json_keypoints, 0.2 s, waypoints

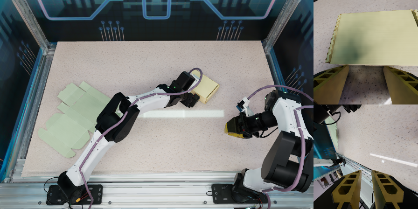R 198 -266 128, 3 67 -74, -5 -74 -68, 20. L 442 -144 15, 53 -42 -74, -66 -75 -5, 74. Camera -163 7 951, 50 -1 -86, -1 -100 0
{"right": {"points": [194.3, -347.4, 216.4, 198.7, -251.8, 141.3, 196.9, -281.0, 114.5]}, "left": {"points": [378.4, -93.4, 103.3, 411.3, -178.8, 12.6, 473.4, -108.6, 17.6]}}

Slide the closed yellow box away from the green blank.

{"right": {"points": [195.5, -348.6, 214.6, 199.9, -253.3, 139.2, 198.1, -282.5, 112.6]}, "left": {"points": [390.2, -105.6, 108.2, 416.2, -197.9, 21.9, 482.9, -130.9, 22.0]}}
